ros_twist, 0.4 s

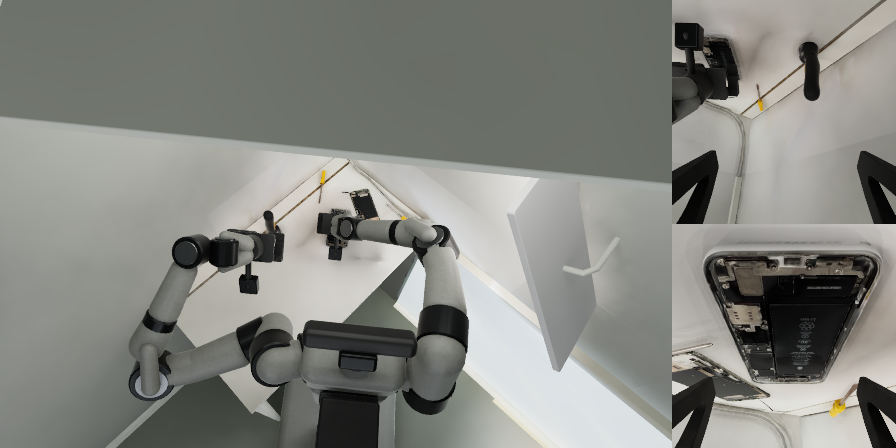R 494 66 44, 50 -1 -87, 1 100 -1, 89. L 274 247 319, 54 -4 -84, 1 100 -4, 89. Camera -149 34 1245, 47 3 -88, 10 -99 2

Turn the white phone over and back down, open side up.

right_twist: {linear: {x: 0.016, y: 0.003, z: -0.012}, angular: {x: 0.00, y: 0.00, z: 0.00}}
right_gripper: {position: 0.089}
left_twist: {linear: {x: 0.000, y: 0.000, z: 0.000}, angular: {x: 0.00, y: 0.00, z: 0.00}}
left_gripper: {position: 0.089}
